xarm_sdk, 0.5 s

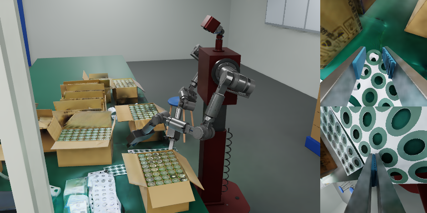R 291 114 16, 26 45 -85, -37 -77 -52, 0. L 522 89 61, 45 -52 -73, -80 -59 -7, 30. Camera 527 1774 917, -10 -93 -34, -99 10 0
right.set_servo_cartesian([291.4, 114.1, 16.3, -148.7, -2.1, -26.8])
right.set_gripper_position(0)
left.set_servo_cartesian([522.3, 88.8, 61.1, -174.3, -43.0, -57.5])
left.set_gripper_position(339)

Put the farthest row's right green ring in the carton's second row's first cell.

right.set_servo_cartesian([289.9, 112.4, 14.8, -149.3, -2.3, -26.7])
left.set_servo_cartesian([515.1, 93.0, 122.8, -176.5, -43.6, -56.9])
left.set_gripper_position(287)
